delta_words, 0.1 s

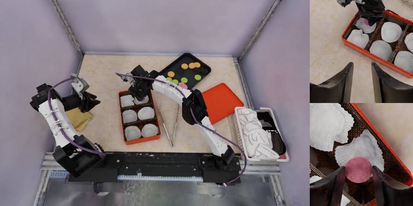R -74 876 523, -40 89 22, 50 1 86, 43. L -264 680 390, 70 38 60, 65 1 -76, 29. Camera 932, 1 88 48, 100 -1 0

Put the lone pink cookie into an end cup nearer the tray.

R left 6 down 13 away 3 tipaway 1 close 10 L tipaway 0 open 1
